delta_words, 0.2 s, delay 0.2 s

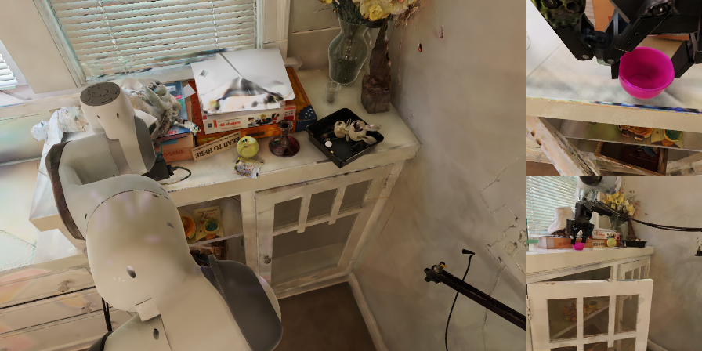R -322 712 557, -10 98 20, 93 2 36, 59. Camera 747, 0 78 63, 100 0 0

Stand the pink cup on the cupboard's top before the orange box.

R right 2 down 3 away 18 tipaway 3 cw 2 close 40
